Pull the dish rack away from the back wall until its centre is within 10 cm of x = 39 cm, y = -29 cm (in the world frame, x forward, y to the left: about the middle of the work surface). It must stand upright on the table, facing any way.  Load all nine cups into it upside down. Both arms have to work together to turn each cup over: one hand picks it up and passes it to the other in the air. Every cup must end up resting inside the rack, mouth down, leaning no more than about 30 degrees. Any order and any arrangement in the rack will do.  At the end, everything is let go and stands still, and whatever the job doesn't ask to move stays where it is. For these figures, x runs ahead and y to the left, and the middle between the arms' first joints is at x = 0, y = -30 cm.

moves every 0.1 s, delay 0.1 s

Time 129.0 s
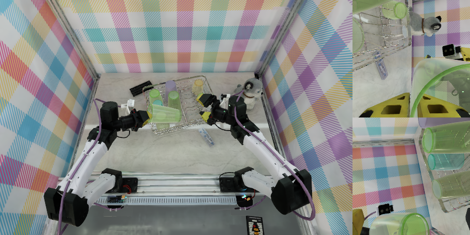C560 R525674366423527558521596484091 L473679355584532543534406503006

R490469490516485520500 L548477538508511466495
R494478495511490514500 L537480529505508473495
R497489500506495509500 L527481520503506480495
R499495503504497505500 L515472507506505486495
R499499503503498503500 L508466500509504490495
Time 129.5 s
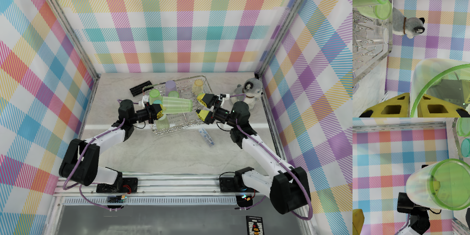C560 R522668364414505552502600495091 L487686369592513538509401510005

R499500503503498501500 L505468497509504492495
R500501503502498501500 L505474497508504494495
R500502503502498500500 L505477496507503495495
R500502503502498500500 L505480497506503496495
R500502502 L504484497505503497495
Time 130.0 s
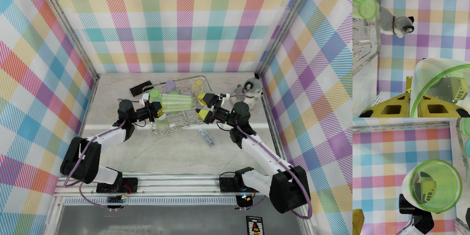C560 R522668364414503551500600496091 L488682369593506537503400506005

L502487499504502498495
L501489500503501499495
L501491501
L500494502
L500497501
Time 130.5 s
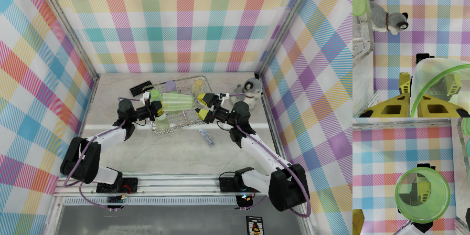C560 R522667364413502550500600497091 L489679369594502535501400503005

hold
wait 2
R500501501501500500500 L506499500500498500495
R500502502502501500500 L513500500500495500495
R500504501 L521500495500496500495
R500505500500500500500 L524500494500496500495
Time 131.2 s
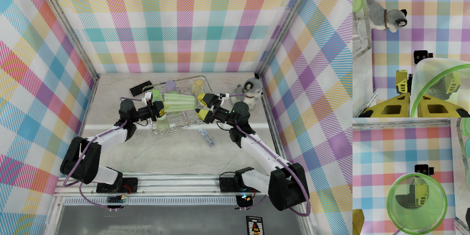C560 R522669365413502550500600497091 L493678367594502533501400502005

L519500493500498500495
L514500493500499500495
L506501499
R500498500 L501500503500497501495
L498501505500496501495
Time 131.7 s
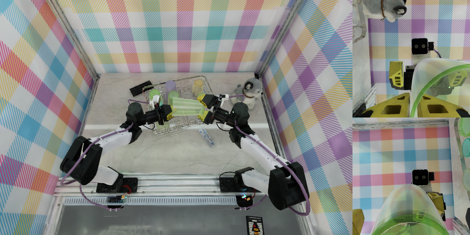C560 R522670365413502550501600497091 L501678362596502529501400502005

L497501506500496501495
R500499500500500500460 L497501505500496501495
R500499500500500500460 L497501505500496501495
R500500500500500500460 L498502504500497501495
R499501500499500500460 L498499504
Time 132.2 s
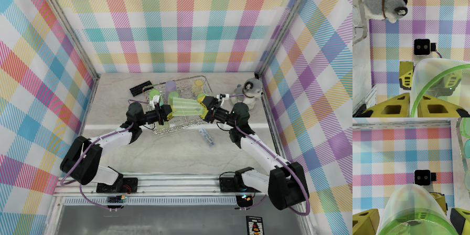C560 R522669365414501550500600498063 L501679362595503530502400503005

R499501500499500500460 L498499504
R499501500499500500460 L498499504
L498499504
L498499504
L498499504
L498500504
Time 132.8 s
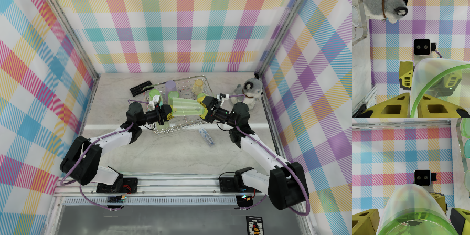C560 R522669365413501550500600498063 L501679362595503530502400503005

L498500503
L499499503
L499499503
L499500502
L499500502
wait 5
L499499501500499499527
L499500501500499500527
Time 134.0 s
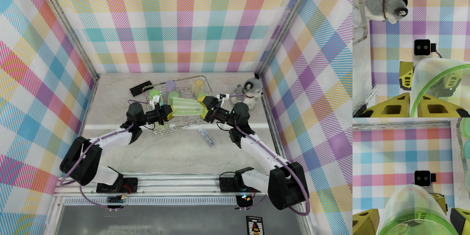C560 R522669365414501551500600498063 L500678363594503533502400502012

L500500498500501500519
R500496498 L503502491499507500500
R500494498 L505502489499508500500
R500494498 L505503489498508500500
R500494498 L498506486497510501500
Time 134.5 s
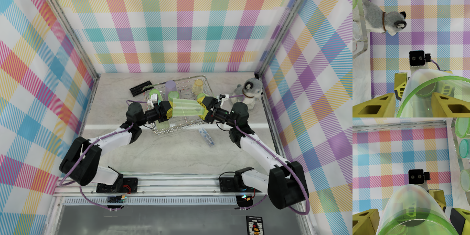C560 R522671365414504550501600495063 L499678365592502538502400501031

R500494498 L491510483495511502500
R500494498 L476513486496506506500
R500494499 L466518488497500510500
R505503497498499492490 L451521490501492518540
R510511495494497484490 L443528492503486525540
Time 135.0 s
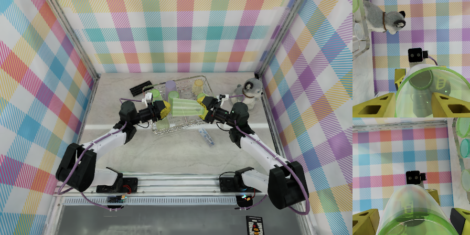C560 R522671365414503550501600495063 L491675365592503539505400497040

R520506501495500472490 L441535491502485531540
R529497507499501463490 L441541490501486535523
R529489507504499455490 L445543490498488538513
R527492504505496449490 L447536490498490539500
R519505505503493445490 L452529489497494540500
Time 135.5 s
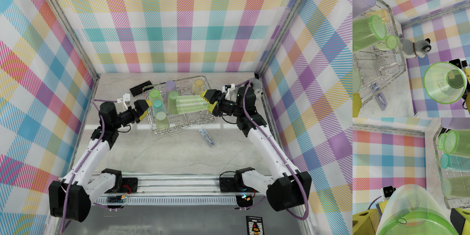C560 R529659369421531554538592503063 L464676365574526562543411486092

R514515505502492443490 L454527487496496541500
R503522503501488443490 L456527486493499541500
R495522500502485443490 L457527485492500542500
R486523500502483444490 L459525485490502542500
R480525501503482444490 L462526486489503542500
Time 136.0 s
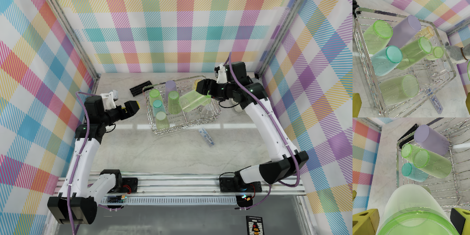C560 R526655374442564551580557519063 L447673365551549571578439485092

R470527504504481448490 L464524486487503540500
R464529509506481451490 L466522486487503538500
R464537516508485463490 L470519487488503534500
R465544522510489474490 L474517488488503530500
R481549517505494484490 L479517489489503524500
